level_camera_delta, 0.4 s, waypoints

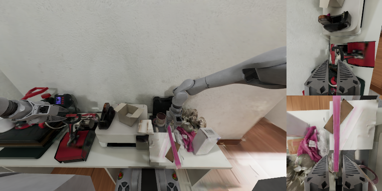R 221 611 459, 0 100 5, -100 0 4, 60. L -497 390 390, -4 77 64, 4 64 -77, 36. Base. Camera 703, 0 54 84, 100 1 0

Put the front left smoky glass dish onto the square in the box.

R499502502500500500502 L500500500500500500501
